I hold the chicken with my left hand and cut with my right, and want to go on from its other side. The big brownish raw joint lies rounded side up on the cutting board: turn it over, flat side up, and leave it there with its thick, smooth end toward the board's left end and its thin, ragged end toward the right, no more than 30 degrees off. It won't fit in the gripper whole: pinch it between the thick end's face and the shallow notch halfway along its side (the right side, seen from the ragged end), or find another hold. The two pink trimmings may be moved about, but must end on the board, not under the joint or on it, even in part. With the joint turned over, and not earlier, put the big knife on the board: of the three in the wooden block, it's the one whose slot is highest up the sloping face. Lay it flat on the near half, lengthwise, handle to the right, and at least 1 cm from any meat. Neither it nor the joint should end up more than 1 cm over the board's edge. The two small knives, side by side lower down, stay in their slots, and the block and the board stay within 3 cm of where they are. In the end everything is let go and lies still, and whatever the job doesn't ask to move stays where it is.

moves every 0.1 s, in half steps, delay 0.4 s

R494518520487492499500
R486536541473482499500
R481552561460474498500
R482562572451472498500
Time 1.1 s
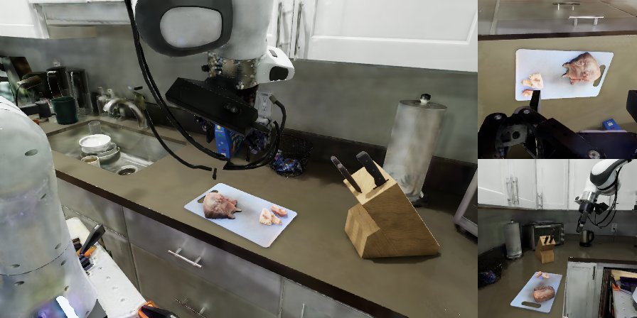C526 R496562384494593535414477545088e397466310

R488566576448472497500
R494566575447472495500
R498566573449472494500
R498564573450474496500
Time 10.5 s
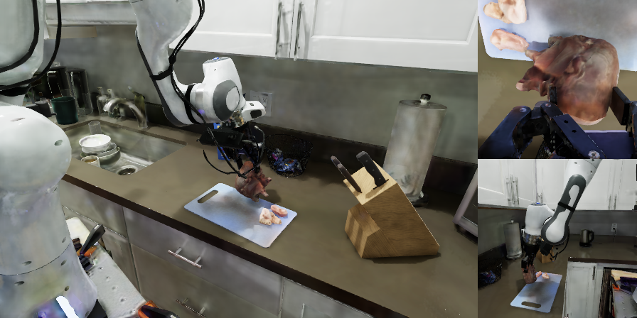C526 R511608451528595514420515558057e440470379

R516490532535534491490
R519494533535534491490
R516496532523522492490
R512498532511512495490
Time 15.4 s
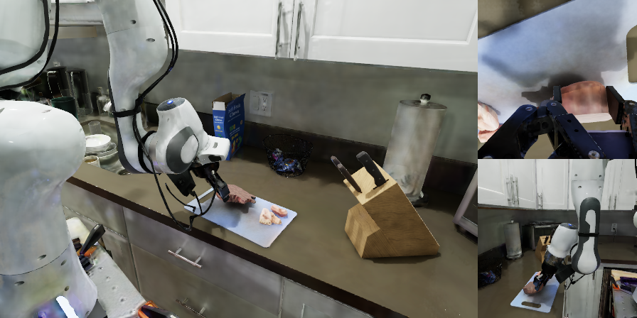C526 R489626441532591528445493583049e433477392

R504518505504506500523
R504516505504504500517
R501510506503502501507
R498504505
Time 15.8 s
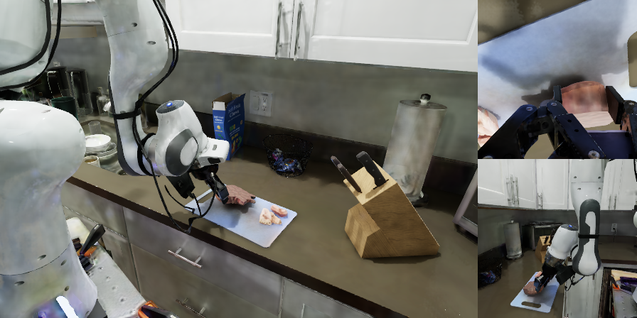C526 R489627440531591528445493584052e433478394

R496498502
R496496500
R496496500
R496496500
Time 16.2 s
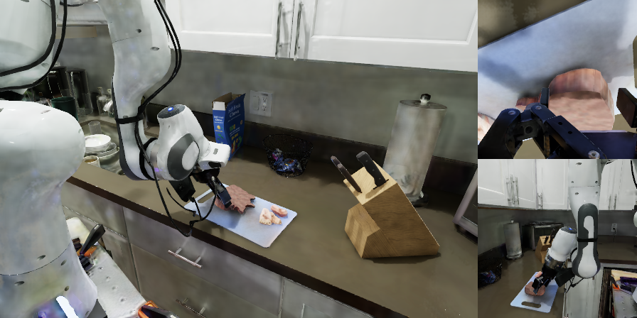C526 R490629441532590529448492585072e434480396

R496496500
R496496500
R496496500
R496496500
R497496499
R497496497
R497498497
R498498496
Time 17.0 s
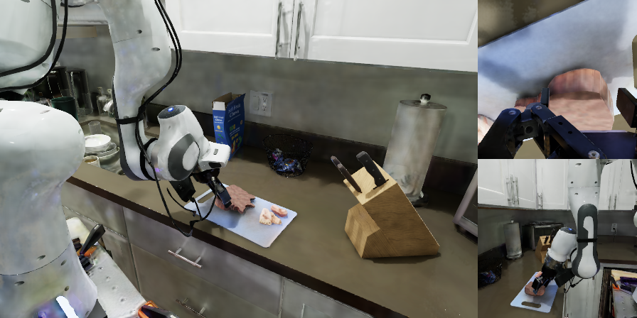C526 R490629441532590529447491585071e434480396

R498498495
R498500495
R498500495
R498500496
R498502496
R498502496
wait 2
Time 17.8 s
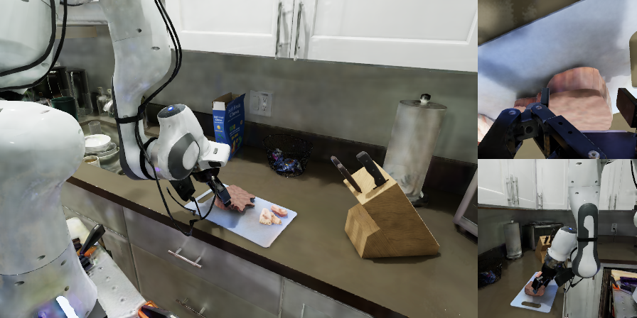C526 R489629441532590529447491584071e434480396

hold
hold
hold
hold
R516470493497506503500
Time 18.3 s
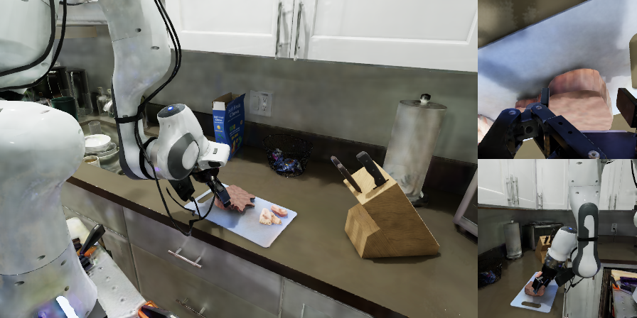C526 R489629441531590529447491585071e434479395

R533440485493512510500
R557416481492520517500
R575400482492524521500
R596396479492528521500
R610400477491528519500
R613404474492522517500
R611412475493518514500
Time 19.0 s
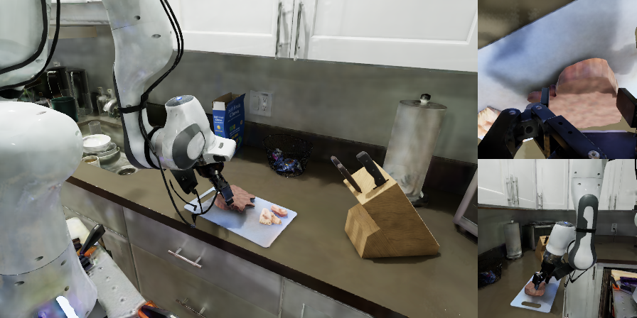C526 R493624438528593522453493588071e436474387

R605412475497512512495
R601408477498508510495
R601404475499504507495
R602400472
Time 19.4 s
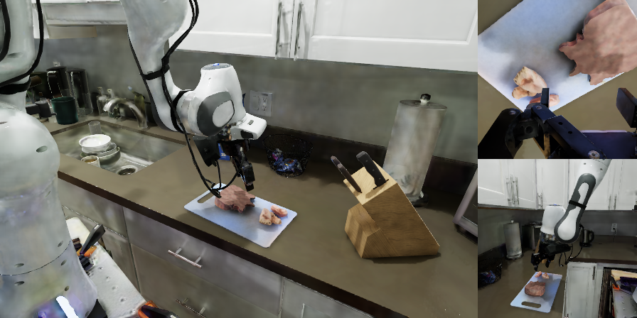C526 R509608433521597514467493594071e440465369

R603398471502502504500
R604398469502502504500
R609398469502502504500
R610400471500502504500
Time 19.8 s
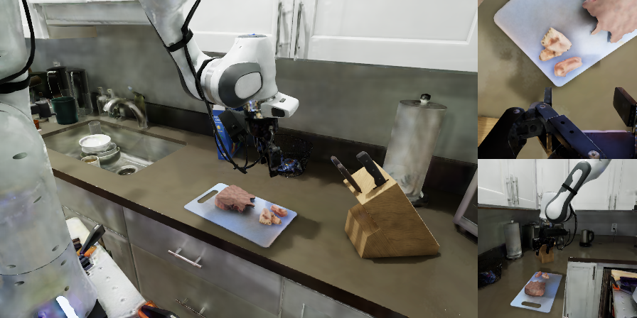C526 R524593427517598510473495596066e439462361

R612402472
R613404474502502505500
R616420475501504506500
R619436478500506509500
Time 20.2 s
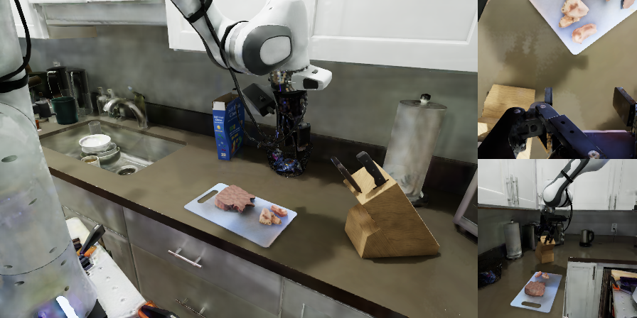C526 R537578420516598510474495597065e437461357

R617474483497510512495
R612504492496512515495
R598526500495512513500
R587544507495512513500
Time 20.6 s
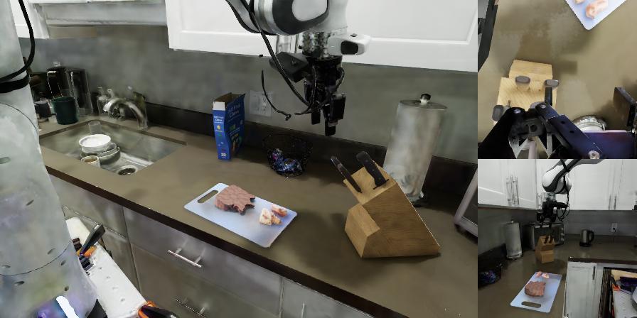C526 R552558411515599508477495597065e439461355

R574550513497512512500
R563550514496512511500
R557546514497512508500
R549542516499510507500
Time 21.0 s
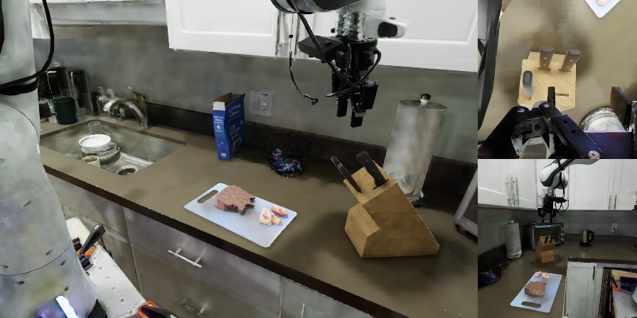C526 R564553406509599505483497599060e448465358

R544538515498510505500
R541536514500510504500
R540538515500510504500
R539538513500510504500
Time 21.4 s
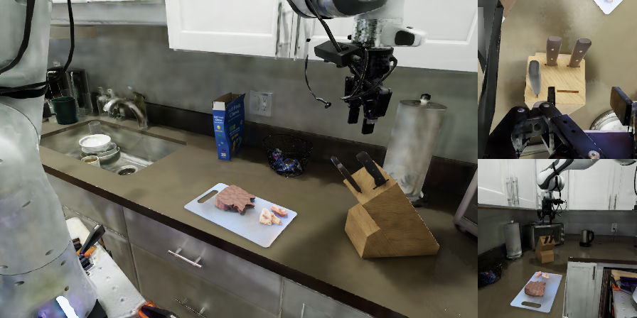C526 R569556404504600501487499599060e455470361

R533536516500508504500
R530534517501506502500
R526530519
R522528519
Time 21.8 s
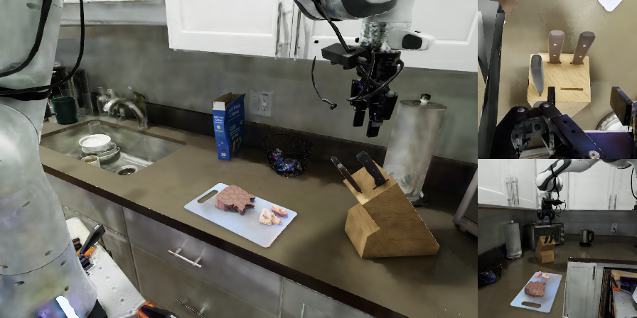C526 R572558404502600500491500600060e459472363

R521528517
R519528518
R518528516
R515522513
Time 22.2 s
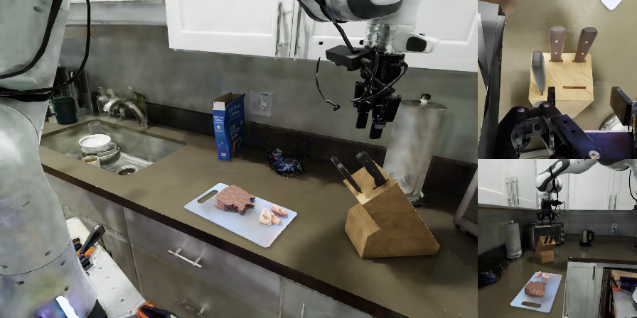C526 R574559403500600500492500600060e461474364

R510512509
R507502506
R503494503
R502494499
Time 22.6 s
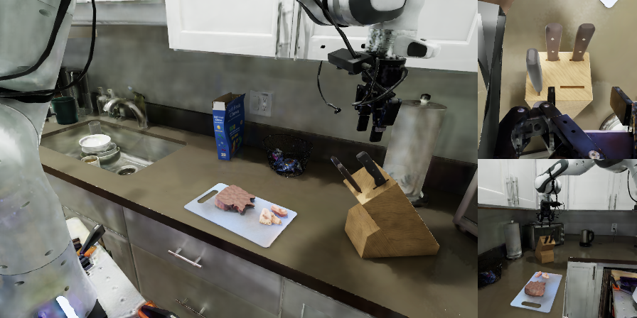C526 R575561405499600500493500600060e463476365

R499496498
hold
hold
R496500500
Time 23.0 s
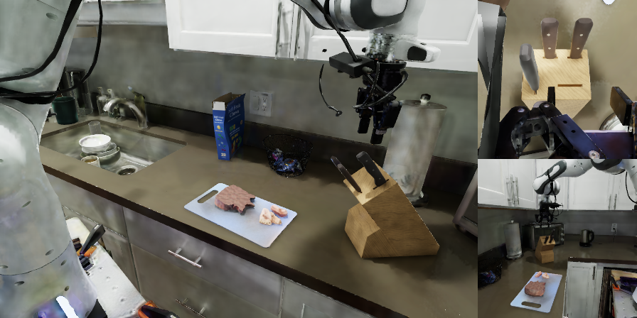C526 R576562406500600500494500600060e464477366

R495500498
R495500498
R493500499
R493500499
R493498499
R496498500
R496498500
hold
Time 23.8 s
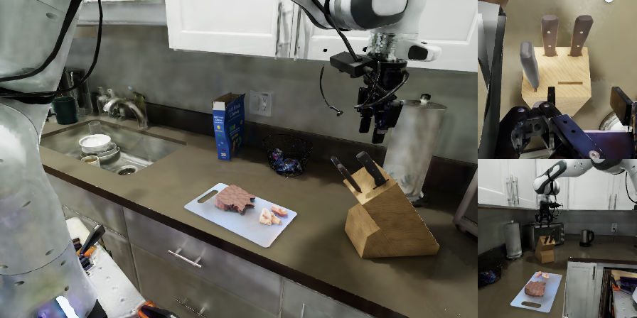C526 R577562406500600500494500600060e464477366

hold
hold
hold
hold
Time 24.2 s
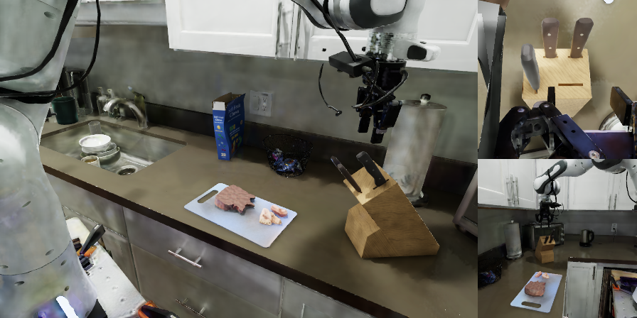C526 R576562406500600500494500600060e463477366

R504490479511512504500
R505482458522522505500
R506474436532532508494
R506468421536536508494
R502472425538538507493
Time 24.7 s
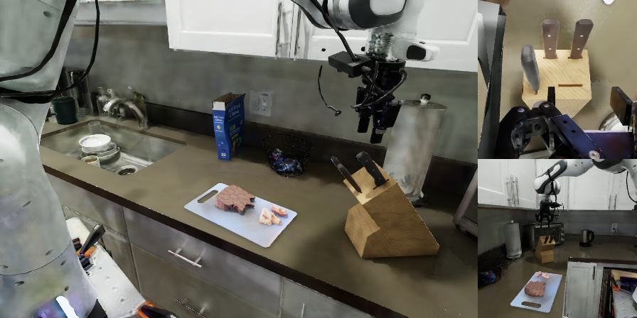C526 R576562406500600501494499600060e463476365

R497478438538536507500
R490490454538534507500
R488498464538534507500
R487508471538534507500
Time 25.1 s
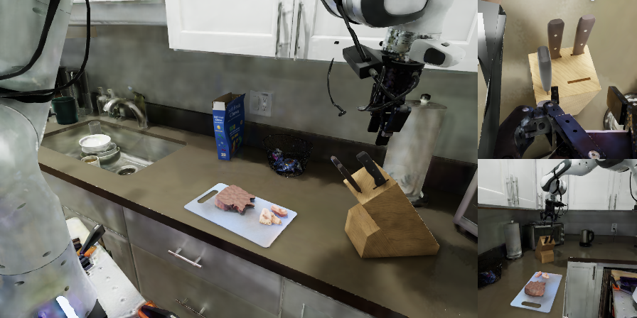C526 R577559398498599516511484598054e463474360

R485512476538534507500
R484514479538534507500
R484514479538534507500
R485512481537534505500
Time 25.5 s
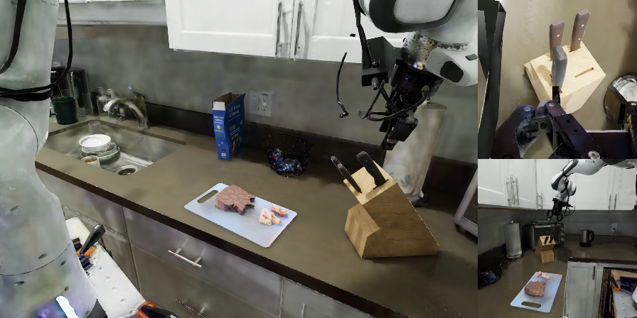C526 R577557390499593536531466589052e460471353

R485512481537534505500
R485510481539536504495
R485510481539536504495
R486512482539536504495
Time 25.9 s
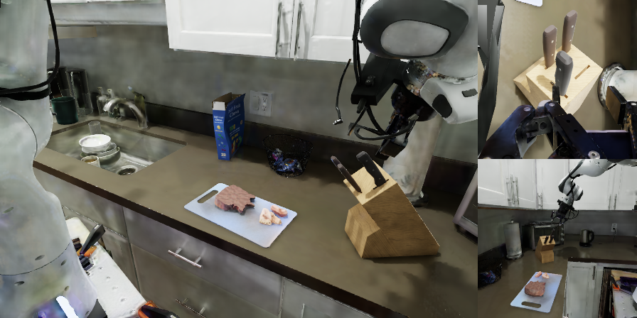C526 R576560387503585552547453575052e458469350

R486512484537534505500
R488514488537532503500
R491514491532530503500
R495510494527524501500
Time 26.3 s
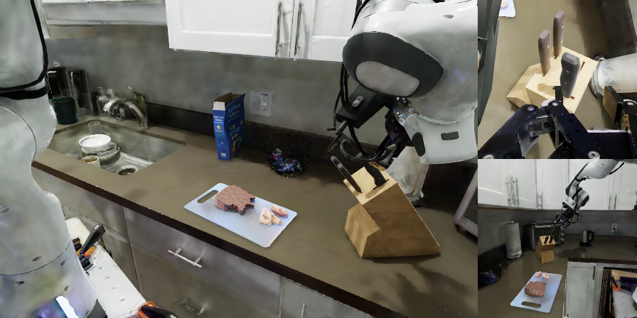C526 R574563383513572568564441549047e456467347

R497506497522518499500
R500502500517516499500
R503500501517514499500
R503498503516514497500
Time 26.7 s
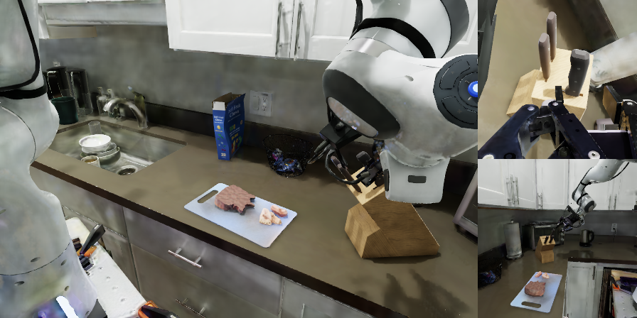C526 R571568381524559577574437525046e454467345

R505498502516512497500
R507494501512508497500
R508490503506504495500
R511484506504500494500
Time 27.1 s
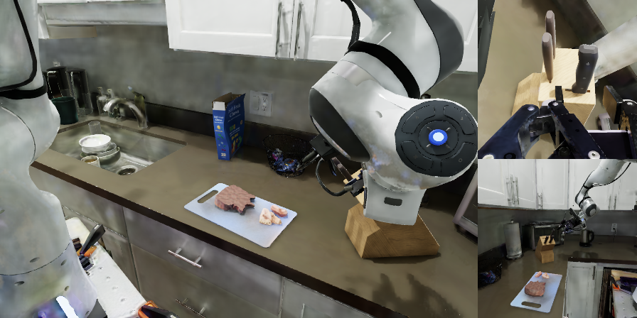C526 R570571380531553579577437512046e454467344

R514482507504498494500
R513482505502498495500
R513482505502498495500
R513482505502498495500
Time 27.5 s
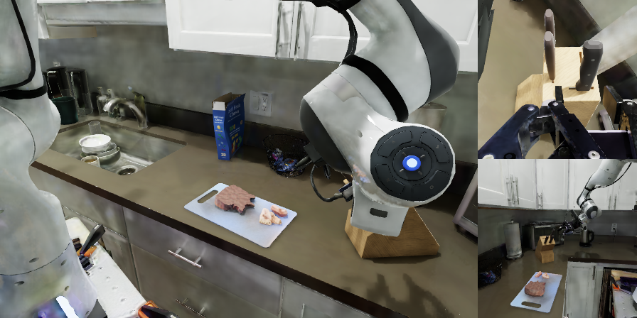C526 R569573380534549580578438505046e454467344

R512486503
R510492502
R505498502
hold
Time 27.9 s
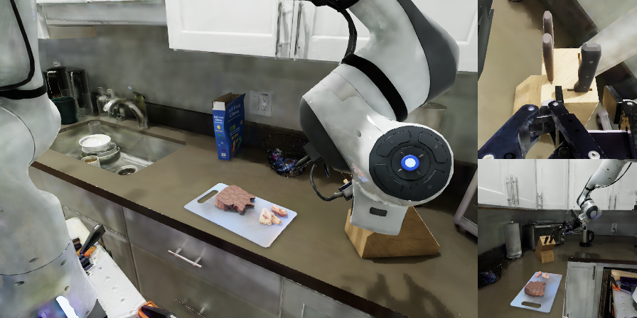C526 R569572380535548580577437505046e454466344

hold
R500504500
R500504500
R500504500
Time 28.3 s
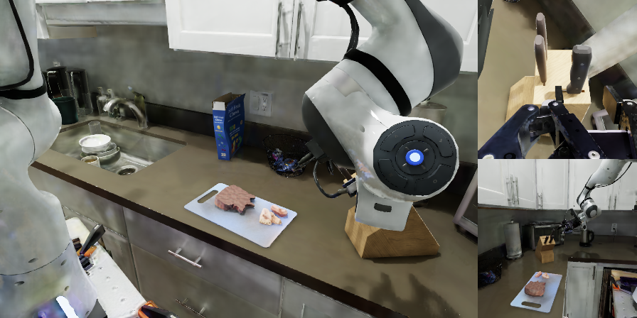C526 R570570380535548581576435505046e454466343

R500504500
R500504500
hold
hold
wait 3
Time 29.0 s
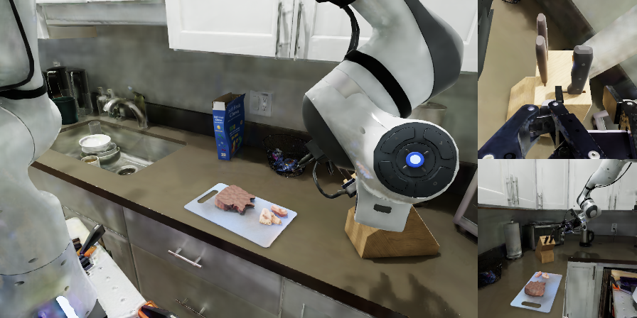C526 R570570380535547581576436505046e454466343

hold
R509510520
R515518535
R521524548
R522526549
R521526543
R519524533
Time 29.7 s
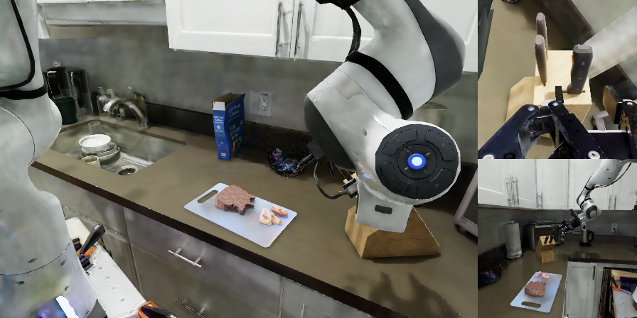C526 R571571381535547581576436504046e455467344

R518522525494502501500
R515516515493502499500
R514514511493504499500
R512514512493504499500
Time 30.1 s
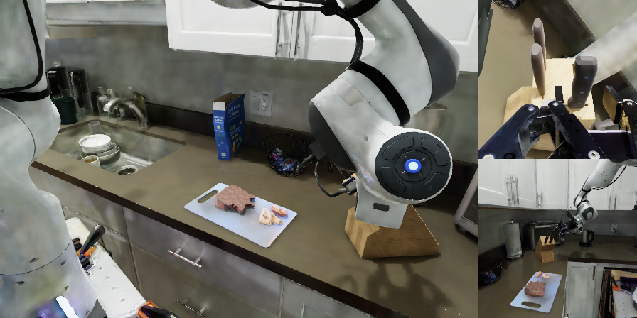C526 R573573388533545583576436504046e458469345

R512516517494504501500
R513518518494504501500
R511518515494504501500
R509514511494504501500
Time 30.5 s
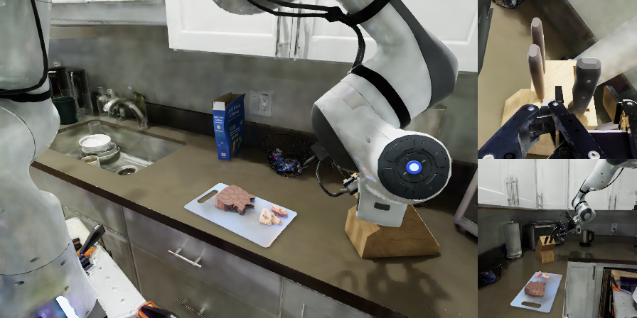C526 R574575390533545583576436505046e460470346

R509512505494504501500
R508508503493504499460
R505508502493504499460
R505508502494504501460
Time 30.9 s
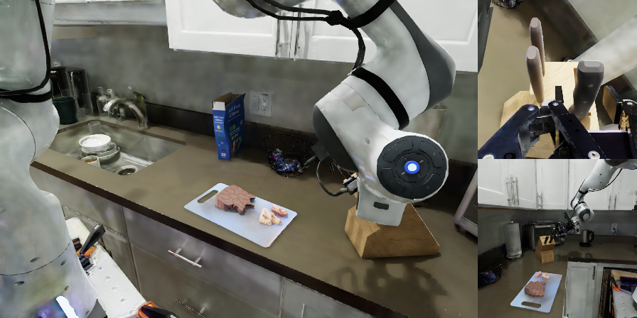C526 R575576392533545583576436505046e461471347

R502506504496504500466
R502504504498502501475
R501504502498502501475
R501504502498502501475
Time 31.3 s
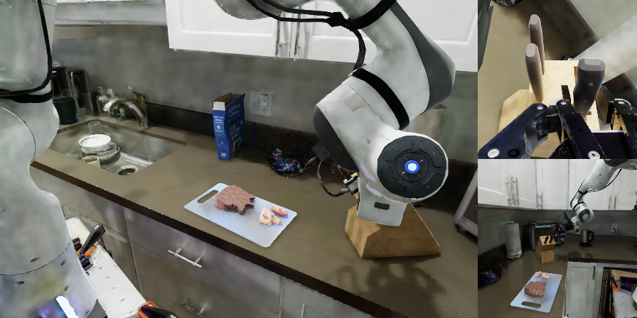C526 R576576392533546582576436505029e462471347

R501504502
R501504502
R501504502
R501504502
R501504502
R501504502
R501504502
R501504502
R501504502
R501504502
R501504502
R501504502
R501504502
R501504502
R501504502
R501504502
R501504502
R485484500
R470466500
R445436498
R419406495
R396380494
R380368492
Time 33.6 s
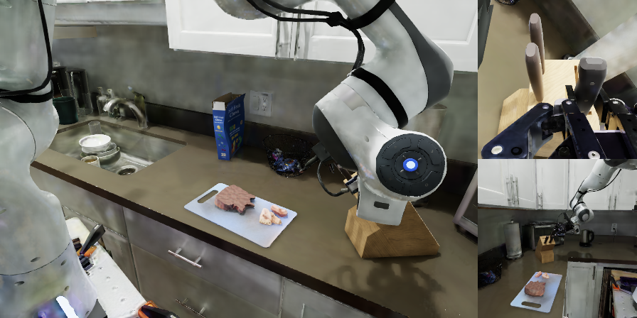C526 R576576393534547582576435505025e461471347

R398396493
R395398490
R392398489
R385390488
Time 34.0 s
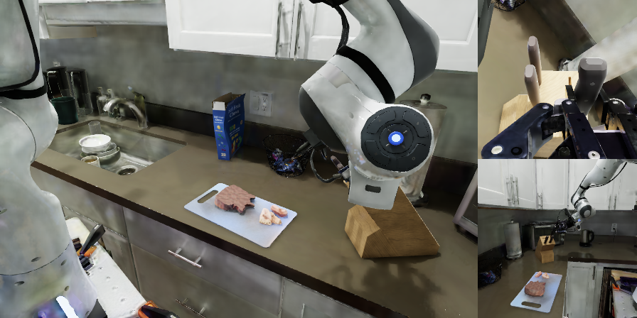C526 R570567393535547581575435505025e452466346

R378384486
R396408492501490493490
R414438494503480481490
R434472499504470474490
